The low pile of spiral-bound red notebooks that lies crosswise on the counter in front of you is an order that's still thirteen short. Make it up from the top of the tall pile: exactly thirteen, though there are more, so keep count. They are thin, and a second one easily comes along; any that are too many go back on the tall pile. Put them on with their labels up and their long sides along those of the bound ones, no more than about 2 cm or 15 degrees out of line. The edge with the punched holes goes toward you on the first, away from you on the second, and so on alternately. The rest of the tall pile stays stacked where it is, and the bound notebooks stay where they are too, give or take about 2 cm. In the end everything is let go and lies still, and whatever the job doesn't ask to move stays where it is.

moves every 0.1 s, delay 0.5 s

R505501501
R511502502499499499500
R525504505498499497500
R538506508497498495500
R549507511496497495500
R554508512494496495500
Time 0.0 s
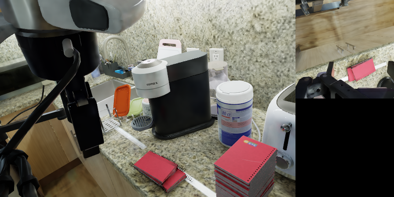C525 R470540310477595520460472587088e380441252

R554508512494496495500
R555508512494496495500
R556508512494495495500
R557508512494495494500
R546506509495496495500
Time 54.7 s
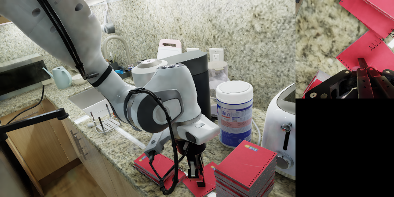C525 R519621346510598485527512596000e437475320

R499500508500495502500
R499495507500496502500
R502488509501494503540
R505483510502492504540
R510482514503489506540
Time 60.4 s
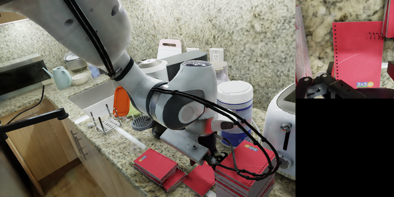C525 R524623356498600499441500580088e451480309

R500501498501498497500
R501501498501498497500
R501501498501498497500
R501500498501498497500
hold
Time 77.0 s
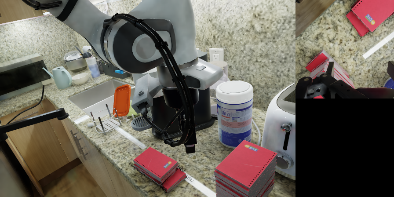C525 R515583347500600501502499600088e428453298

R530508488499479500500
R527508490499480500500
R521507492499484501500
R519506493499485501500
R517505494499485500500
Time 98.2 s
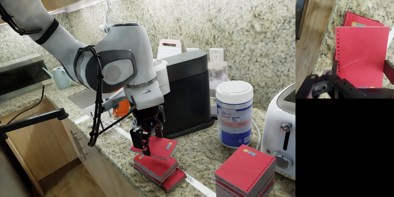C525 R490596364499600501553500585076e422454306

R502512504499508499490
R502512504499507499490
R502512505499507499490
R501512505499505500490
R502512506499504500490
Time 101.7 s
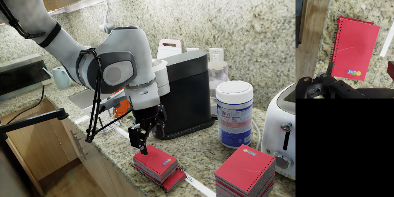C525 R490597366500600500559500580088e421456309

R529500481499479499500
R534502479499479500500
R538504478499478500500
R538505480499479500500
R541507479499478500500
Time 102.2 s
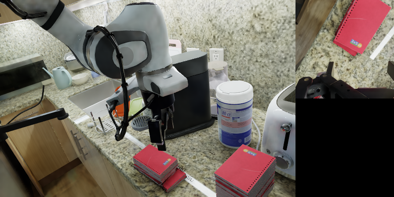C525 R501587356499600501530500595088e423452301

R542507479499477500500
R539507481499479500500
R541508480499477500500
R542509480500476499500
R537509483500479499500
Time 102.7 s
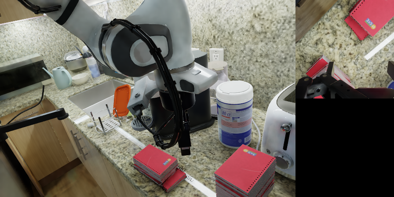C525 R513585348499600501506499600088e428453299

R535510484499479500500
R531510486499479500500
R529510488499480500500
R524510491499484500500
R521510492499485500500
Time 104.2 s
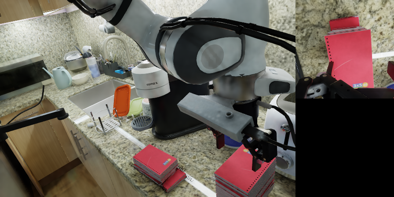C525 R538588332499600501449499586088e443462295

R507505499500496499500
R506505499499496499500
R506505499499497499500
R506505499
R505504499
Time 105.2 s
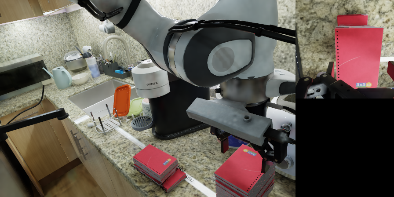C525 R541590330499600500439500579088e445464295

hold
hold
R500503500
R499507500
R499509500
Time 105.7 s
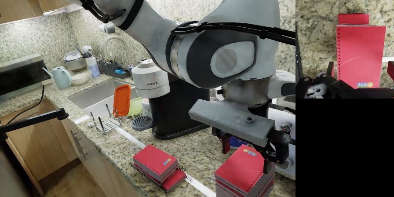C525 R542590331499600500438500579088e446465294

R499510500
R498509500
R498506500
R499504500
R499502500
R499501500
R499501500
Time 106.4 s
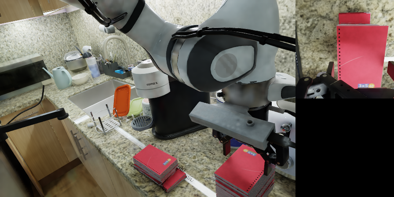C525 R542592331500600499438500579088e447465295

hold
R499501500
R498501500
R498501500
R498501500501500500478
R498501500501500500478
R498501500501500501480
R498501500501500501490
R498499500501500501460
R498498500501500501460
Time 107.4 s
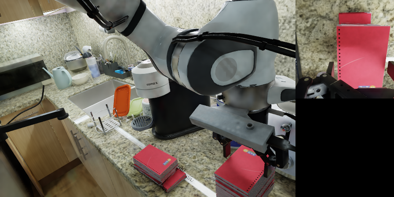C525 R542593331500600499438500579087e447466295

R497494501500495501460
R495491502500491501490
R490487505500484501490
R486483506500478501490
R479481509500475501490
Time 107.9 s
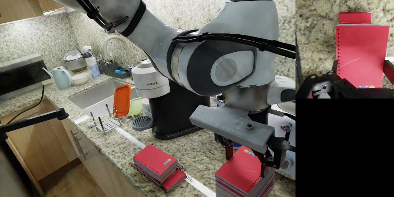C525 R542593331500600500438500579076e447466295

R472480509499474500490
R466482511499473500490
R461485513499473500490
R458487515499472500490
R456490516499472499490
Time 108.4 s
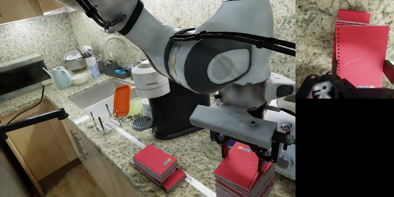C525 R541592334500600501427500568076e446465295

R455491517499473499490
R454491518499473499490
R465491511499480499490
R466491512499480498490
R465491512499479498490
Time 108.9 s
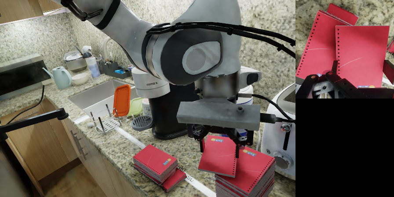C525 R529590341498600501409498541076e441460294

R472491509499483498490
R468492512499481498490
R466493514499479498490
R473493510499483498490
R471498511499481498490
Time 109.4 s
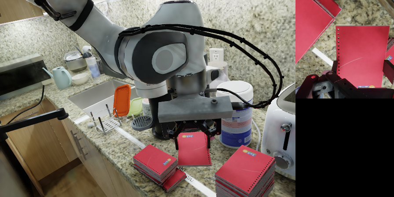C525 R516589349498600501401498516076e437457294

R469503512499478498490
R467510514500475498490
R466515515500474498490
R471520513499473498490
R477522511499474498490
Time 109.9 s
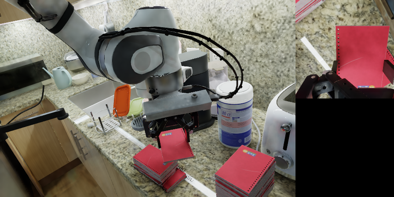C525 R504590356498600501400498490076e433454294

R486518507499480499490
R493518505500482499490
R497517504500482499490
R499516504500483498490
R500512503500487499490
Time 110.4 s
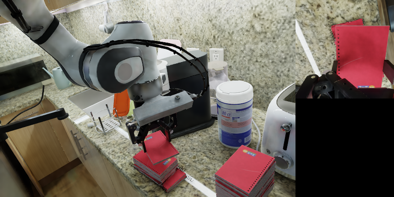C525 R491595363498600500408499461076e431454296

R501511502500490499490
R503509501500491499490
R504509500500492499490
R504509500500492499490
R505507500500494499490
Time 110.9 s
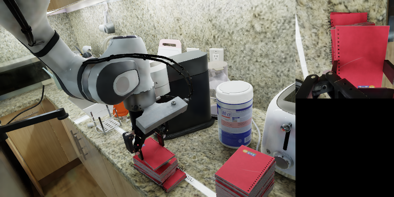C525 R487602365498600500419499442076e434457299

R505506500500496499490
R506506500
R506505501
R506503501
R506502501
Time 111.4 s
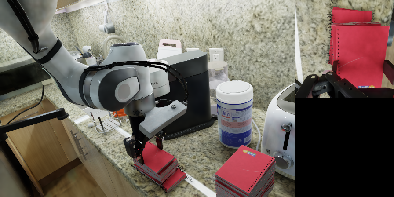C525 R486606365499600500424499434076e435458300

R507500501
R507500501
R507500501
R506500501
R505500501
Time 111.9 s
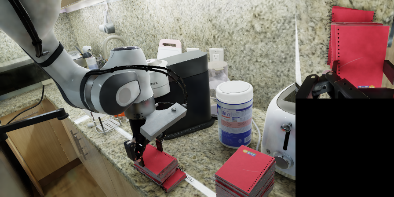C525 R485608365498600500426499433076e436459300

R503501501
R502501501
hold
hold
hold
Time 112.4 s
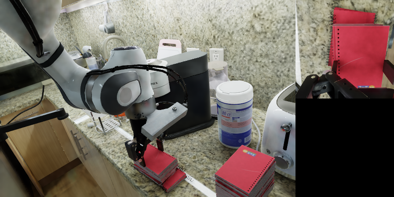C525 R486607365499600500426499433076e436459300

hold
hold
R499496499499500500514
R499493499499500500512
R499485499499505500512
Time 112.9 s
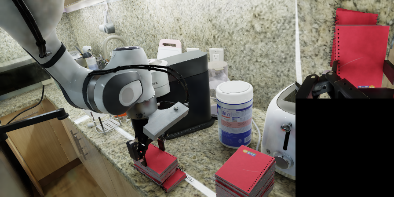C525 R487608365499600500426500432076e437460300

R499478499499509500507
R501469496499517500500
R502462492499523501500
R506458488499527501500
R510457483498529501500
R516461479498530502500
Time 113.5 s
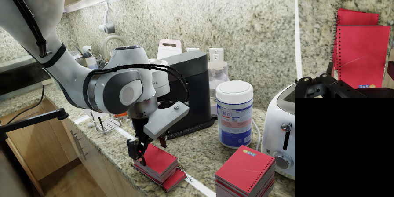C525 R488607366500600501426500433088e437460300

R520465476498530502500
R524474475499530502500
R527482474499530502500
R530489473499530502500
R532492473499530502500
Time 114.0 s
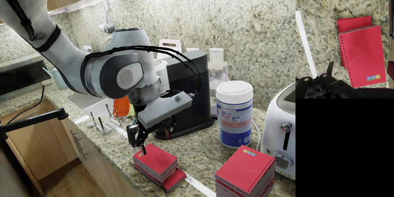C525 R492598365501600501413501451088e433456297

R521495482500522503500
R522497484500522503500
R525500483500523503500
R520500487500519503500
R525500485500521503500
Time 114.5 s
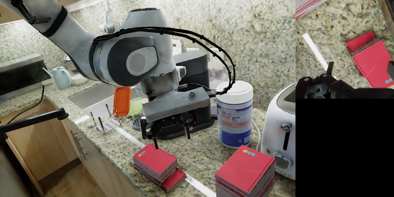C525 R504590356502600500401502483088e432453294

R528500483500524503500
R522500487500520503500
R525500485500521503500
R528501484500524503500
R531502483500527503500
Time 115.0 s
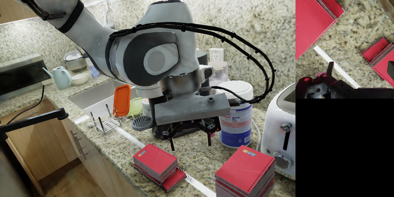C525 R515588347502600500400502508088e434455292

R531503483500527503500
R523503489500522503500
R518504492500520503500
R514503495500519503500
R512503496500519503500
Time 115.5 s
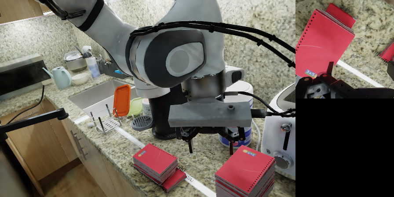C525 R527589339502600500406502534088e439458292

R509501497501516503500
R508501498501515503500
R506501499501515503500
R505501499500516503500
R505501499500516502500
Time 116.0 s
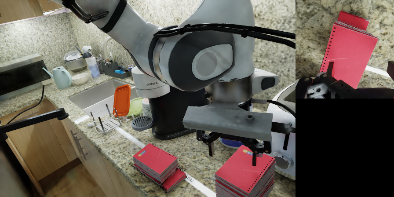C525 R537590333502600499417502555088e443461293

R503500500500513502500
R502500500500513502500
R502500501500514503500
R500500502500512503500
R498499503500509503500
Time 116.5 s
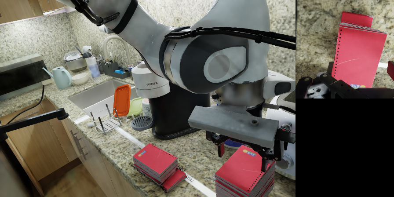C525 R540591331502600500425501566088e445463293

R497499504500506502500
R496498505500505502500
R496498505500504502500
R496498505500504502500
R496498504500503502500
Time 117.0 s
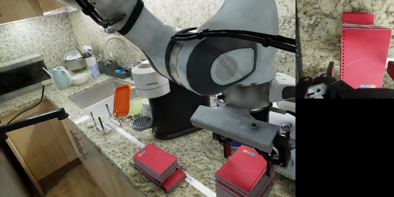C525 R543592330501600500435501576088e447465293

R498499503
hold
hold
hold
hold
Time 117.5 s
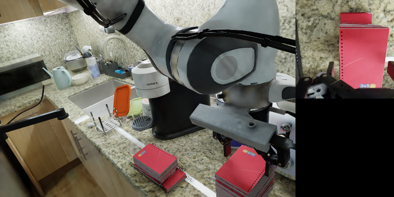C525 R542592330500600500437500578088e447465294

hold
hold
hold
R500503501500499500500
R501507503500497500500
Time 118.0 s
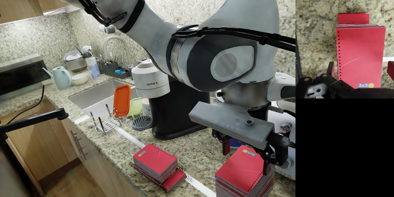C525 R542592331499600500439500579088e447465295

R501509503
R502509503
R502508502
R502505502
R502503502
R502501502
R502501502
R502501502
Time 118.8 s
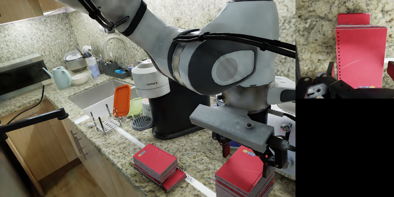C525 R542594331499600499438500579088e447466295

R502501502
R502501501
hold
hold
R500501499501500500478
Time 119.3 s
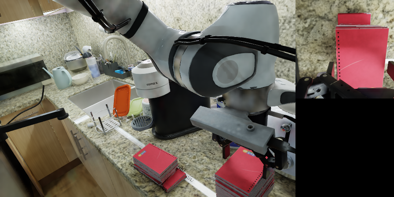C525 R542595331498600499437500578088e448467295

R500500499500500500478
R499500499500501500481
R499500499500501500490
R499498499500500500460
R499497499500500500460
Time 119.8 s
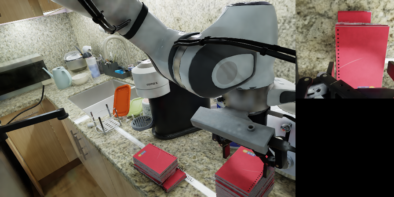C525 R542595332499600500436500577086e448467296

R497493500500505500460
R496489501500510500490
R490485505500517500490
R484482508500523500490
R474480514500526500490
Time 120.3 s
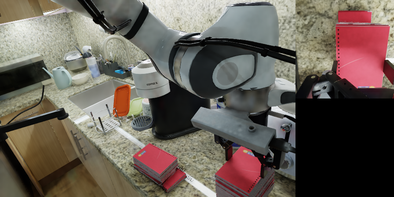C525 R543595332499600500436500577076e448467295

R464481516499528501490
R455484518499529501490
R449487519499529501490
R446490519499528500490
R446491518499528500490
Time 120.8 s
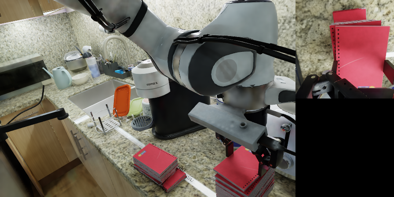C525 R542593333500600501448499586076e447466296

R456492511499522500490
R457492511500521500490
R457492512500522500490
R461492509500520500490
R458492512500521500490
